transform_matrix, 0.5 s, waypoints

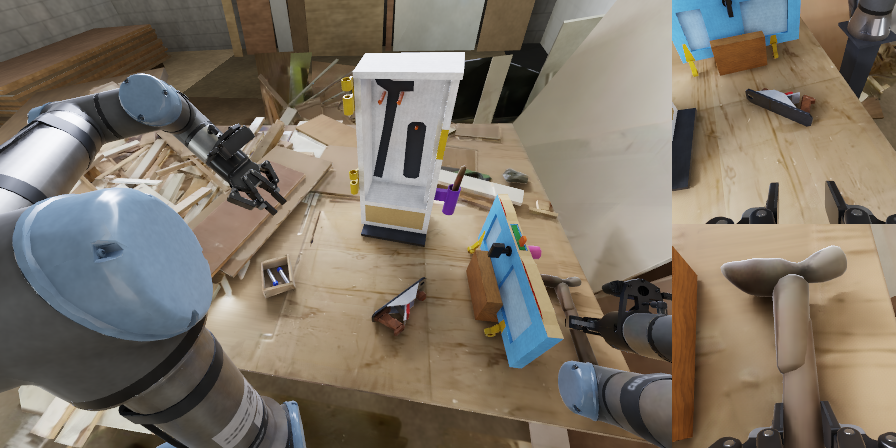R 417 -449 26, 46 6 -89, -7 -99 -10, 28. L 499 267 302, -22 -68 -70, -95 30 0, 35. Camera 73 6 734, 65 19 -74, 17 -98 -10
right matrix: 0.887 -0.069 0.456 0.417 -0.109 -0.992 0.062 -0.449 0.448 -0.104 -0.888 0.026; gripper: 0.028
left matrix: -0.211 -0.953 -0.217 0.499 -0.672 0.302 -0.676 0.267 0.709 0.003 -0.705 0.302; gripper: 0.035

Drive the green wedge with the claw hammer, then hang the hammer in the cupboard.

right matrix: 0.915 -0.245 0.322 0.445 -0.306 -0.939 0.155 -0.449 0.264 -0.240 -0.934 0.145; gripper: 0.000
left matrix: -0.210 -0.954 -0.215 0.499 -0.673 0.300 -0.676 0.267 0.710 0.003 -0.705 0.302
